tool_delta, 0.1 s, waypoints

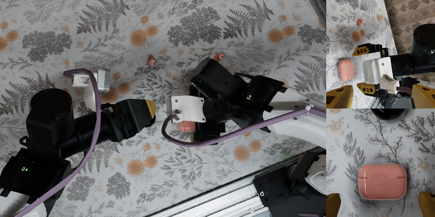R 79 718 122, -38 92 -2, -4 0 100, 80. L -35 577 117, 80 41 44, 50 -86 -9, 60. Camera 762, 1 98 20, 100 -1 0

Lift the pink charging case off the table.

R499502514501500500501 L500500500500501501499
